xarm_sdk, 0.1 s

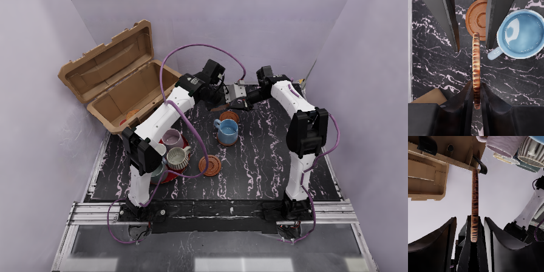R 421 -69 212, 3 86 -51, -91 -19 -37, 35. L 394 -18 241, 40 -49 -77, -92 -18 -36, 7. Camera -125 23 852, 51 2 -86, 0 -100 -3
right.set_servo_cartesian([421.2, -69.0, 212.3, -143.9, 51.0, -48.5])
right.set_gripper_position(326)
left.set_servo_cartesian([394.3, -18.1, 241.0, -155.0, -31.2, -92.7])
left.set_gripper_position(63)

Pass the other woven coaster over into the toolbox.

right.set_servo_cartesian([416.1, -79.5, 216.6, -145.0, 51.5, -48.9])
right.set_gripper_position(323)
left.set_servo_cartesian([396.1, -18.0, 242.7, -154.3, -31.5, -92.8])
left.set_gripper_position(0)
